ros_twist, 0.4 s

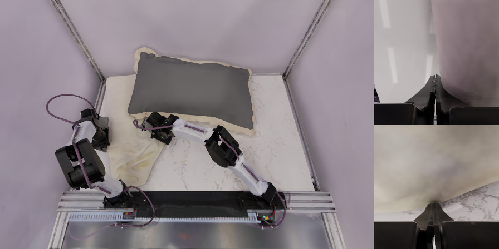R 295 145 17, 19 36 -92, 93 -38 5, 0. L 237 438 55, 13 12 -98, 14 -98 -10, 0. Camera -141 -14 977, 49 4 -87, 1 -100 -4

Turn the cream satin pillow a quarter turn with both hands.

right_twist: {linear: {x: 0.024, y: -0.075, z: 0.000}, angular: {x: 0.01, y: 0.02, z: -0.13}}
right_gripper: {position: 0.000}
left_twist: {linear: {x: -0.046, y: -0.107, z: 0.001}, angular: {x: -0.06, y: -0.02, z: 0.32}}
left_gripper: {position: 0.000}
